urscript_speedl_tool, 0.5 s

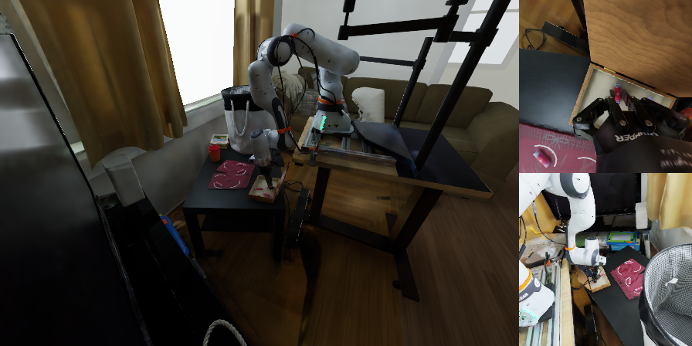R 65 719 943, 24 97 3, 10 1 -100, 26. Camera 744, 0 55 83, 100 0 0

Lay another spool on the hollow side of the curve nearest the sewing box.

speedl(in_tool([0.007, 0.000, -0.020, 0.00, 0.00, 0.00]), a=5)
rq_move(255)
